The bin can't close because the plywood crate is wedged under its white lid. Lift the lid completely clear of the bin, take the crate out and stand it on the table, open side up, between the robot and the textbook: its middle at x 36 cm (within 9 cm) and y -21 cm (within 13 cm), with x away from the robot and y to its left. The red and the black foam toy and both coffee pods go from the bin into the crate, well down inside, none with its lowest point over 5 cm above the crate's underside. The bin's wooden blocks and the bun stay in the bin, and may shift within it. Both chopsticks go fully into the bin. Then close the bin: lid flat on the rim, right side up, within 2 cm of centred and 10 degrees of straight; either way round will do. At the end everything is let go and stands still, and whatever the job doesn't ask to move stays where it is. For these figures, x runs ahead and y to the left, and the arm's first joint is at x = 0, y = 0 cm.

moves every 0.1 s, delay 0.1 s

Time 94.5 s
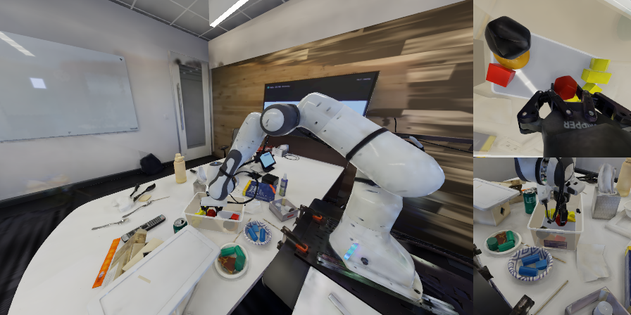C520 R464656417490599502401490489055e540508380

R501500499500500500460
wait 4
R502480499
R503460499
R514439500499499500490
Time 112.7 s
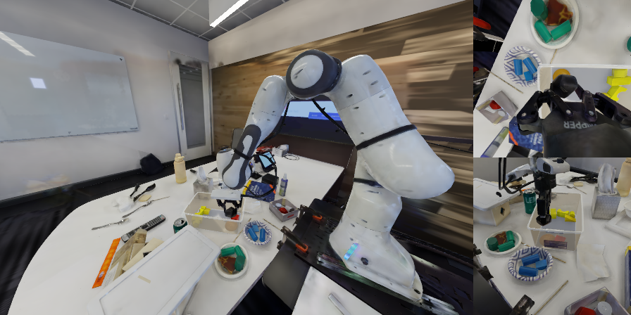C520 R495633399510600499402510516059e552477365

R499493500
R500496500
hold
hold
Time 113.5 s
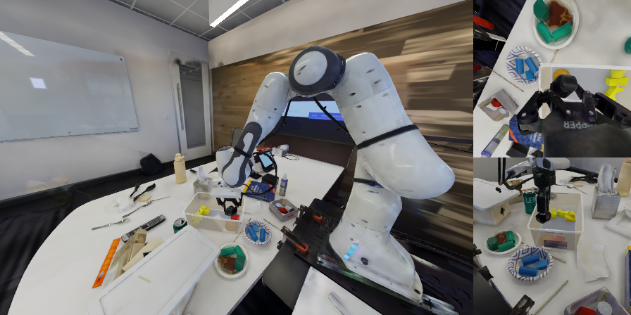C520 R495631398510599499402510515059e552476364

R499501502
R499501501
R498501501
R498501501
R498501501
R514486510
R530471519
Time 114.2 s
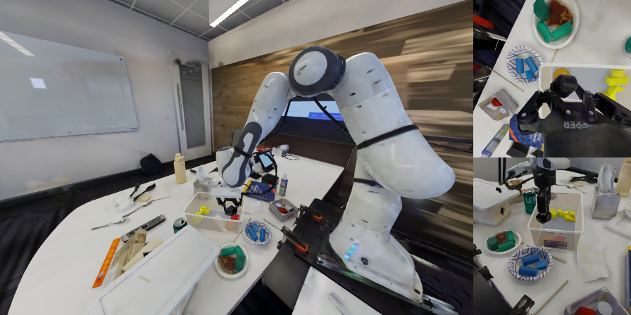C520 R495631399511599499402511515059e554474364

R542468524500499501490
R549468524
R552473521499498502490
R540481513
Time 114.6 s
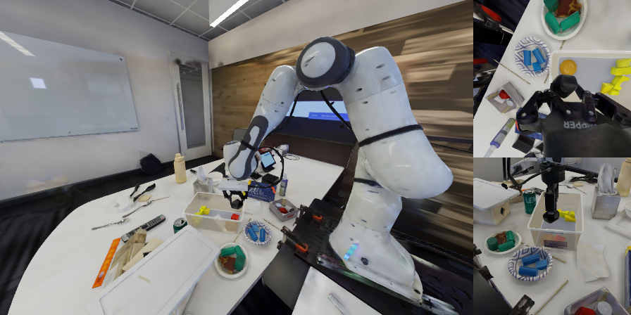C520 R507623407510599500402510516059e560470364

R539487512499498502490
R538492514500498503490
R542495518500497503490
R535497516500498503490
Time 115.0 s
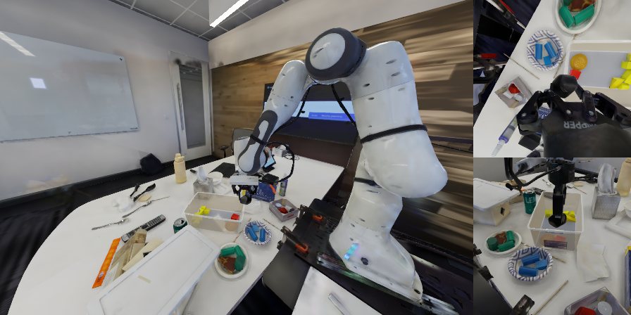C520 R518621412510600499402510515059e566466365

R536497517501498504490
R536498517501498504490
R541499519501498504490
R533498515501498503490
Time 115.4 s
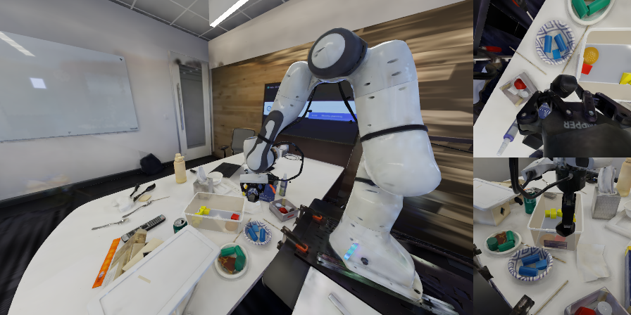C520 R529622417508600499401509514059e571464368

R534499517501498504490
R535500517501498504490
R540501519501498504490
R533501516500498504490
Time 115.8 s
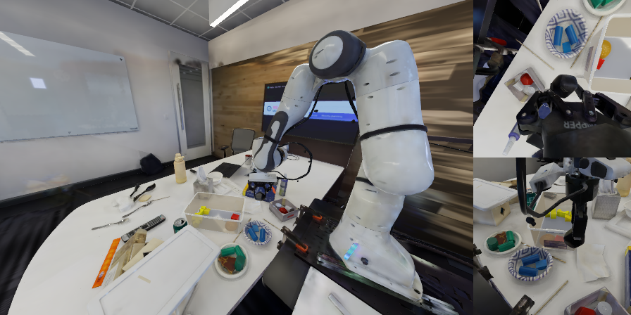C520 R540623422507600499401507513059e575464371

R534501517500498504490
R534501518501498504490
R536503519501498504490
R529502515501499504490
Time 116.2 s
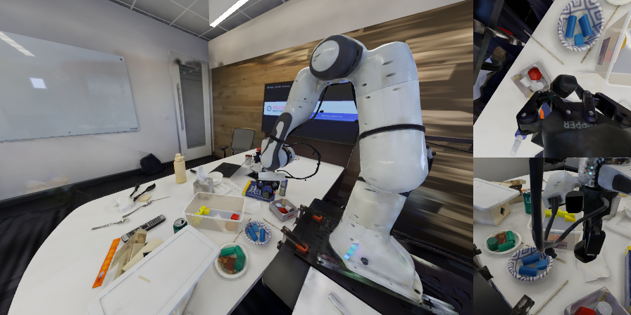C520 R552624428506600499401506512059e579464374

R530504515501499504490
R530506516501498504490
R534508519501498504490
R528508516501499503490
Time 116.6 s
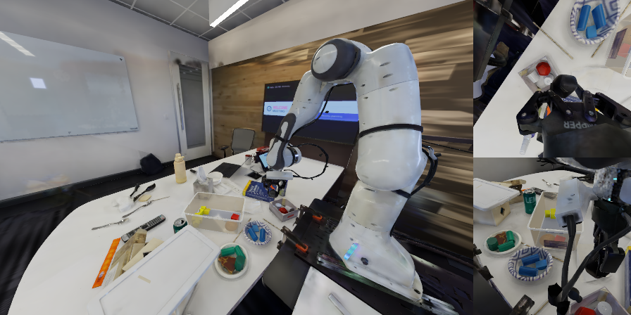C520 R562624433504600500401504511059e583464377

R529512517501499503490
R529515518501499503490
R533517521501498503490
R526516519501499503490
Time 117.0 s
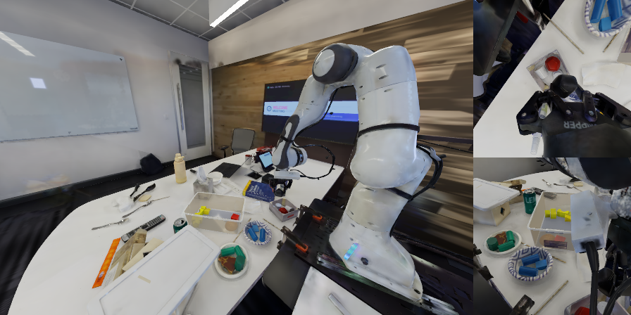C520 R573627437503600500401503511059e588465382

R524522520501499503490
R520528520501499503490
R518532520501499503490
R515532518
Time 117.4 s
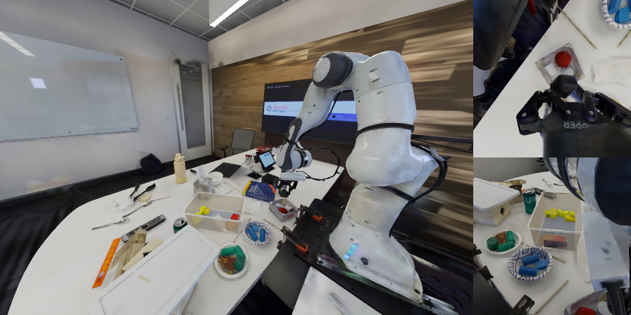C520 R582631440502600500401502511059e592469387

R508531515
R501529511
R496526509
R494523508
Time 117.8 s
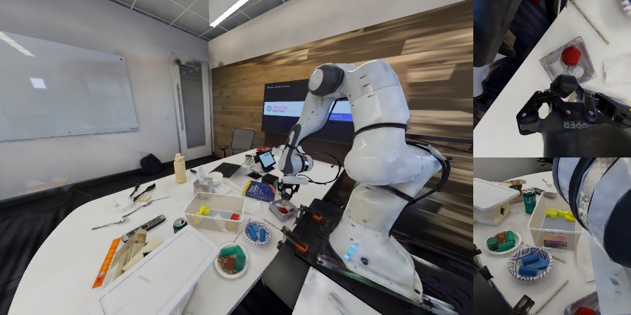C520 R586638442502600499401502510059e593474394

R494520508
R495518508
R495517507
R496516507
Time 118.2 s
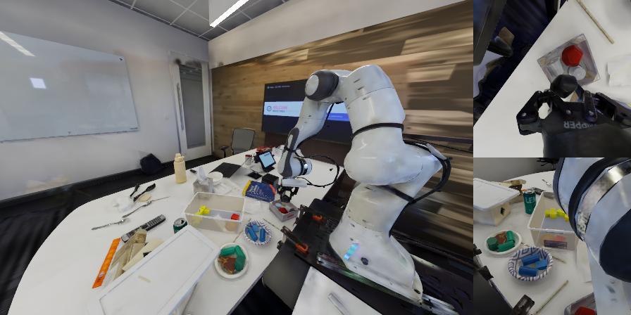C520 R585642442502600499401502510059e592477397

R496516506
R496513506
R496510506
R496507507
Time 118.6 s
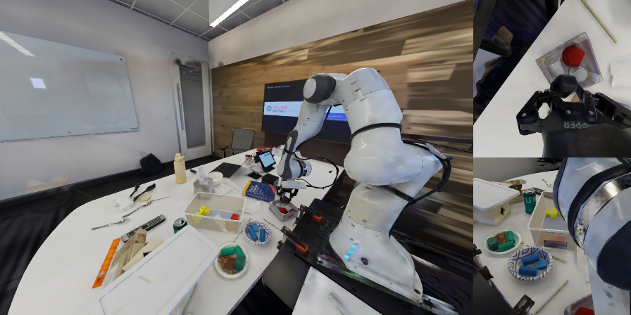C520 R585645442502600499401503510059e592480399

R496506507
R497505506501500502514
R499504504500500501508
R499503502500500501508
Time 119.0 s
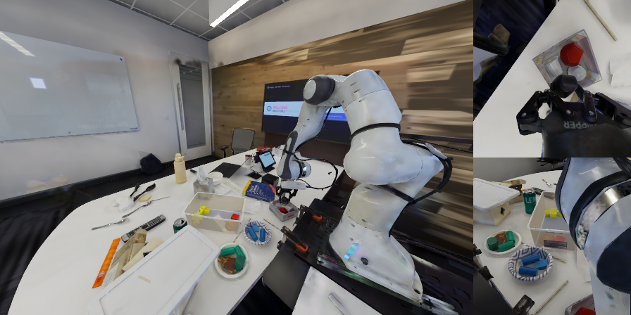C520 R584646444501600500401501510063e593481400

hold
hold
R499499498
R499498498
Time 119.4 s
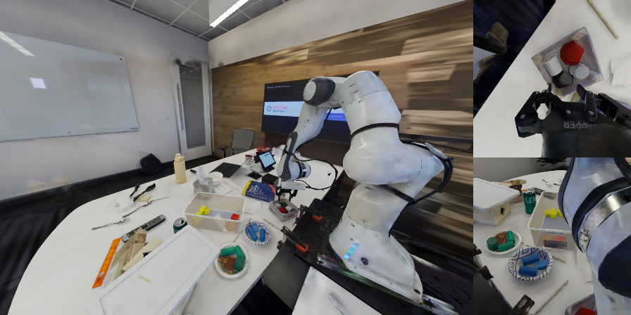C520 R584647444500600500401500510067e593482401

R500498499
R500498499
R500498499
R500498499
R500498499
R500498499
R500498499
R500498499
R500498499
R500498499
R500498499
R500498499
R500498498
R500499498
R501499498
hold
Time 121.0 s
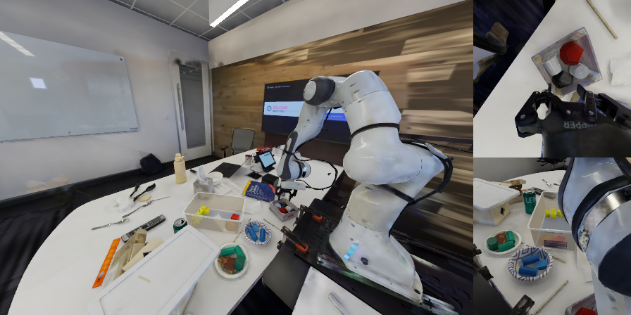C520 R584647444500600500401500510067e593481400

hold
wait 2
R500483500
R500465500
R492453489499494499500
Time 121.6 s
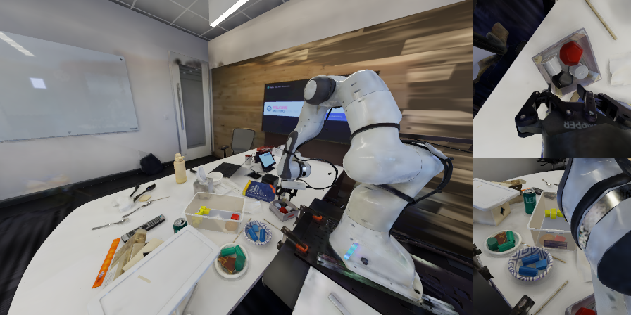C520 R584644445500600501401500510067e593478398

R483446478498488498500
R475457467498482498460
R472471461497477497460
R475487461497475497460
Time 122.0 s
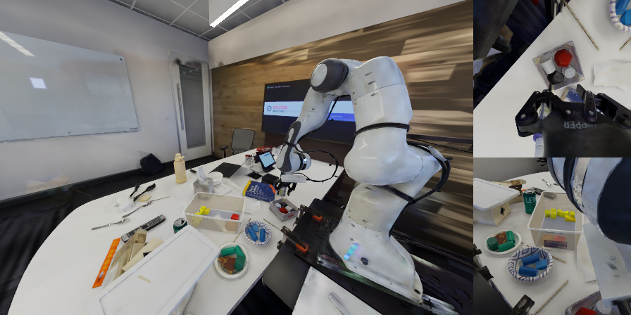C520 R576631438500600499400500496055e592470389

R478499464497474496464
R481506469497474497474
R481509472496473497482
R481510475497473497491
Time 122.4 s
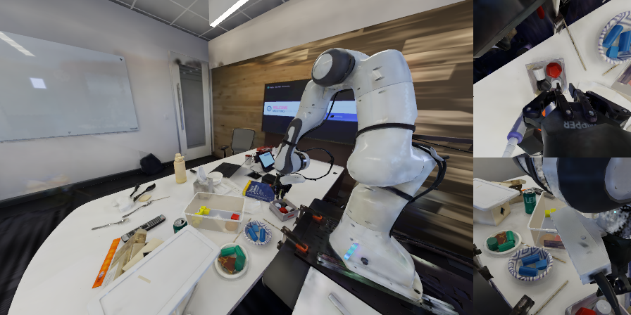C520 R568631427503600496404502470020e588467384

R479512475496473497500
R477514474496474498500
R478515475496476498500
R482514481497481498500
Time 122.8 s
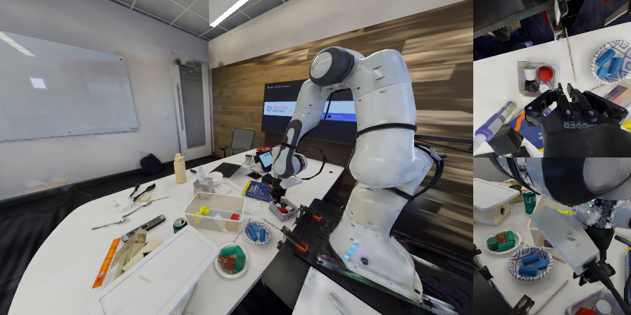C520 R561633418505600494415501447019e584467382

R485514485497485498500
R487514488498487499500
R489514490498489499500
R490513492498491499500
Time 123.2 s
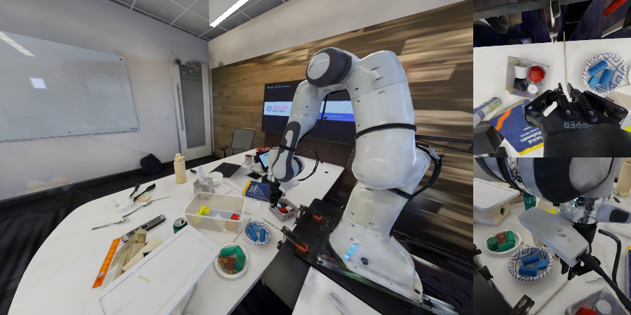C520 R557635413507599493423501436019e581468382

R491512495499493499500
R491511496499493499500
R491511497499494499500
R491511498499494500500
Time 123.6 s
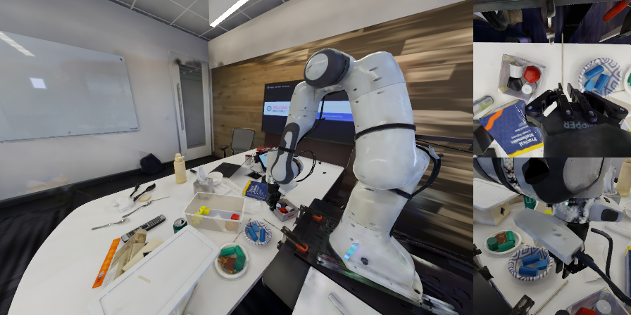C520 R555636410508599492426500432019e579469382

R491511498499494500500
R493511501500495500500
R495510503500496500500
R495509505
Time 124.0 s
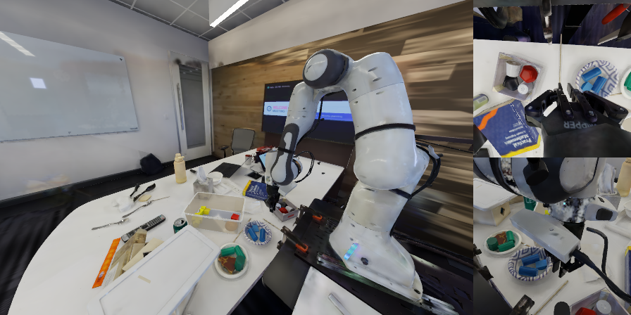C520 R554637408508599491429500430019e578469382

R496509506
R496508506
R496508506
R496508506
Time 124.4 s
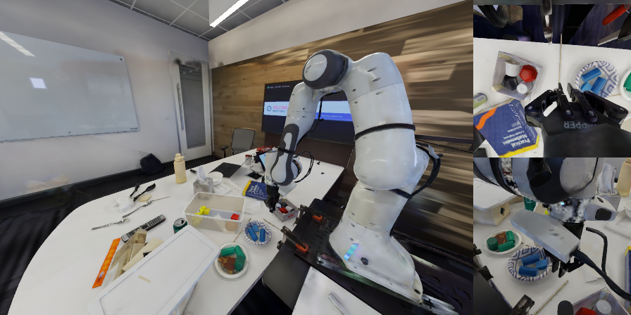C520 R554637408508599491430500429019e578470383

R497507505
R499504504
R500502502
hold
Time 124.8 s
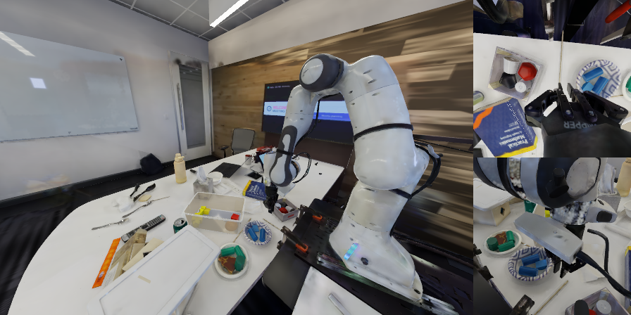C520 R553640409509599491431500428019e577472384

hold
R500498500
R500498499
R500498499
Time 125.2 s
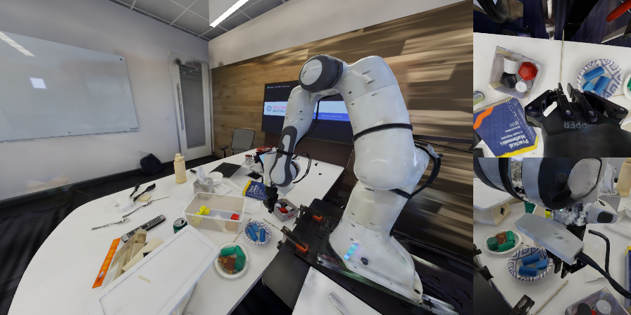C520 R553640410508599492430500428019e577472385

R501498499
R501498499
R501498499
R501498499
R501513498
R501528498
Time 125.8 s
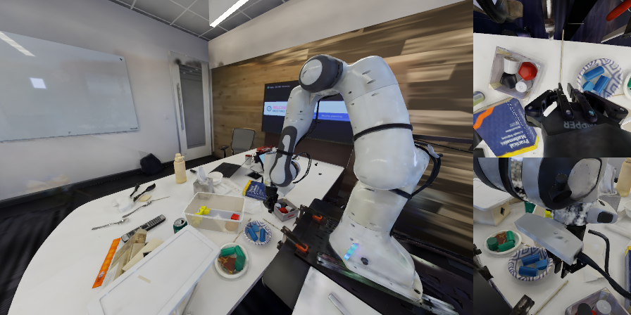C520 R553640410508599492430500428019e576473386

R501543498
R500542498
R498544501
R496543504
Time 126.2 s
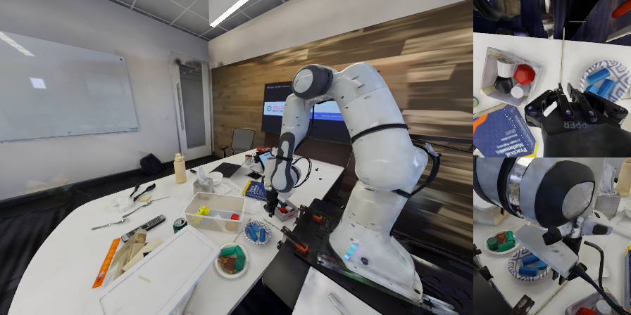C520 R554648408508599492430499429019e572479389

R496537505
R496532505
R497525504
R497520504
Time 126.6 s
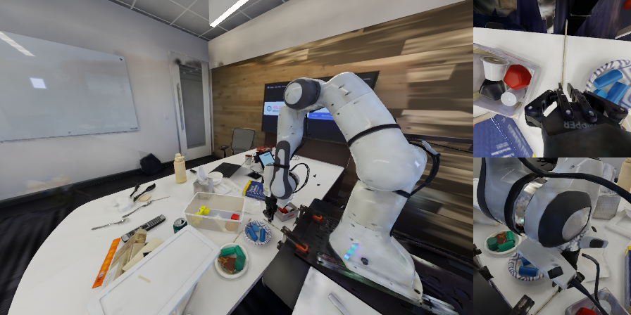C520 R554656409508599491430499429019e568486393

R497515504
R497512504
R497509503
R498508503
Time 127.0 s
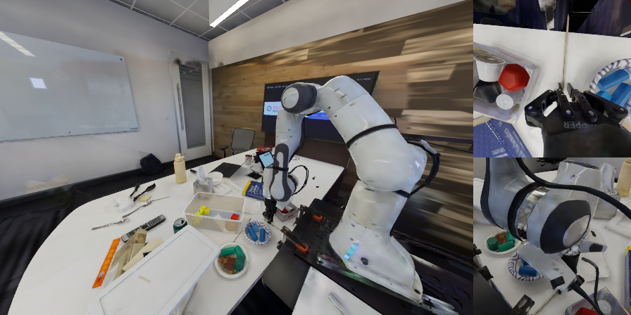C520 R554659409508599492430499428019e567489395

R498507502
R498507502
R498506501500500499480
R499505501500500499480
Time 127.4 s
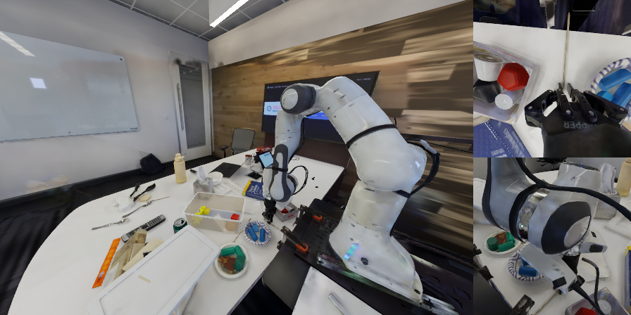C520 R553660409508599492430500428017e566490395

R500503501500500499483
R500501500500501500492
hold
hold
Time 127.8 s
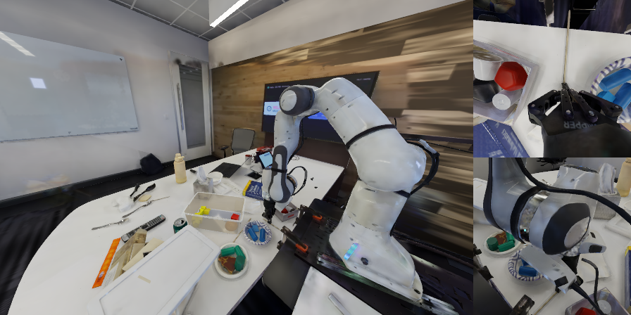C520 R553660409509599492430500428003e565490395

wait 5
R493485508
R485469515
R479454522
R476442522
R470431521
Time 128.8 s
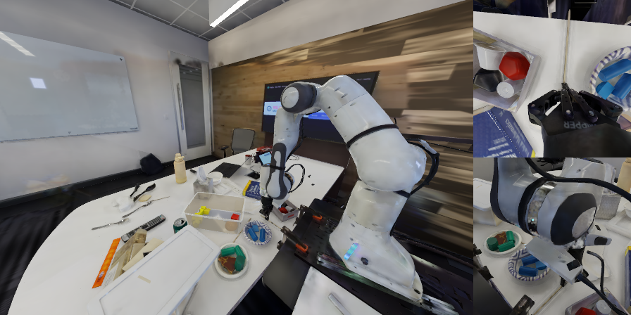C520 R547654416508600494430501428003e567485392

R467425518
R477441510
R490460502497500499497
R502478495497500499497
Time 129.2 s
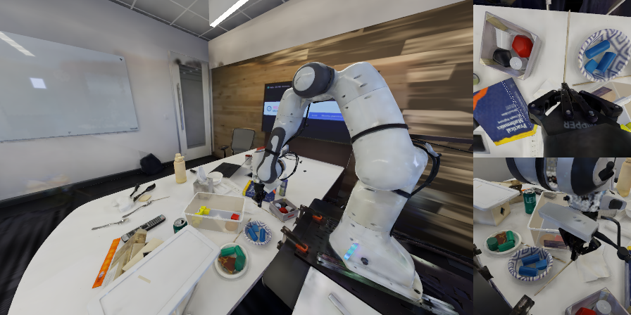C520 R537638422507600495430502429003e572476387

R508490492496500499497
R509493491496500499497
R508493492496500499497
R506493494
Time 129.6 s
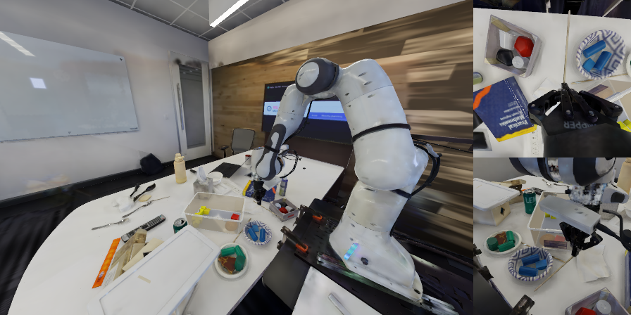C520 R538637421508599493429501430003e574474386

R504492496
R502493498
R501495498
R500498499
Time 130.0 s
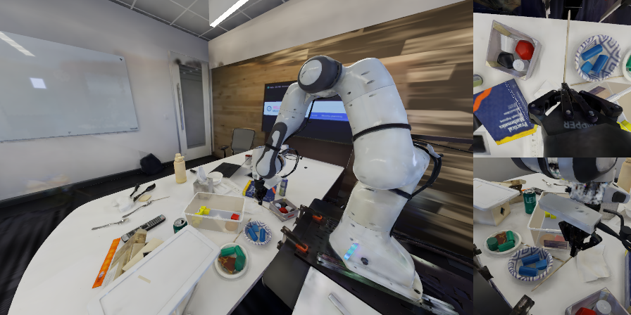C520 R539635420508599491430500429003e575473385

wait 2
R499502501
R499502501
R499502501
R499502501
R499502501
R499502501
R499502501
R480487499
R462472498
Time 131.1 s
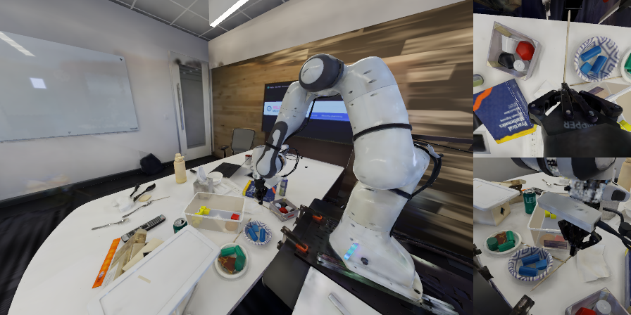C520 R539635420508599491430500429003e575472384

R450466497501497500497
R447464498501494499497
R451467497501493499497
R465477499501495499497
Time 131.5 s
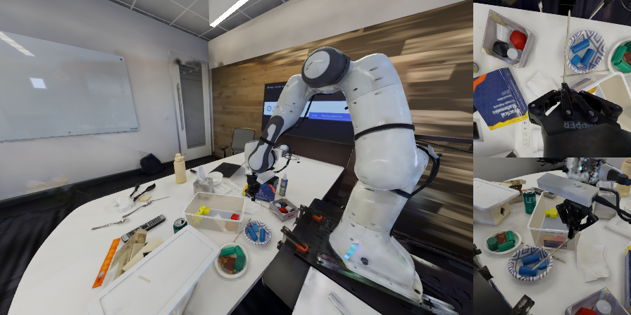C520 R524626419508599492435499424003e574470380

R466484500501493499497
R464488502501491499497
R458489502501488499497
R464493503501489499497
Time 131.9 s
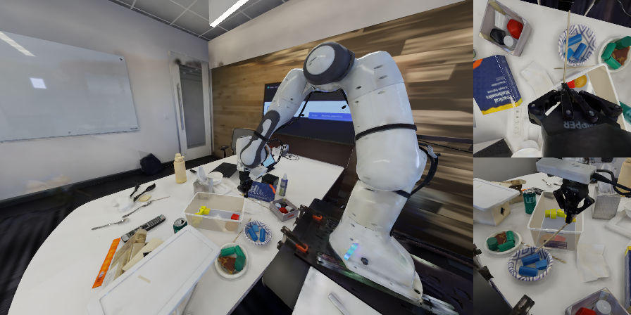C520 R513621418508599493441499419003e572469378

R461498504501488499497
R459503506501486499497
R454505507501484498497
R462506507501487498497
